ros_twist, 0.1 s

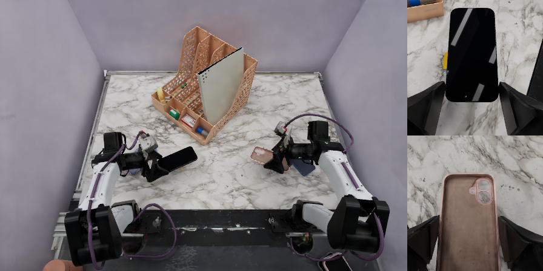R 221 -209 120, 32 76 -57, 85 -49 -17, 75. L 195 198 118, 31 -86 -41, -89 -42 20, 71. Camera -168 52 958, 50 -1 -87, 0 -100 1

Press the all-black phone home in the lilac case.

right_twist: {linear: {x: 0.027, y: -0.128, z: -0.041}, angular: {x: -0.02, y: -0.19, z: -0.40}}
right_gripper: {position: 0.061}
left_twist: {linear: {x: -0.010, y: 0.115, z: -0.045}, angular: {x: 0.11, y: -0.13, z: 0.41}}
left_gripper: {position: 0.057}
